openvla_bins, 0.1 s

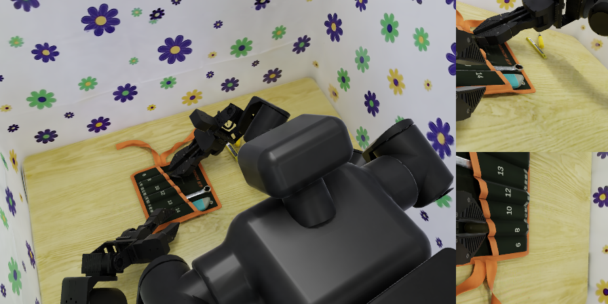R -154 55 1300, -71 62 33, -40 -74 54, 14. L -148 176 1167, 42 -30 86, 28 94 19, 28. Camera 1108, 0 -59 -81

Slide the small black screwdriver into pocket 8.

128 128 128 130 129 127 70 128 128 128 128 128 128 70
